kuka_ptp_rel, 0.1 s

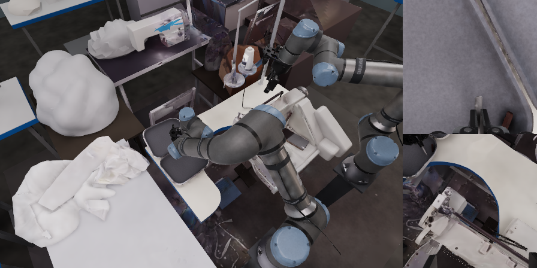R joints -56 -88 -98 -69 91 -1, 520 -111 448, 21 15 -97, 57 -82 -1, 87. L joints -84 -135 -91 -44 90 -53, 680 244 49, -1 1 -100, 85 -53 -1, 7. Camera 66 626 1201, 46 -35 -81, -62 -79 -1

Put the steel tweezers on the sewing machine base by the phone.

R: GRIP(87.2)
L: PTP_REL {A1 0.07, A2 0.58, A3 -0.05, A4 -0.54, A5 0.00, A6 0.07}
L: GRIP(0.0)
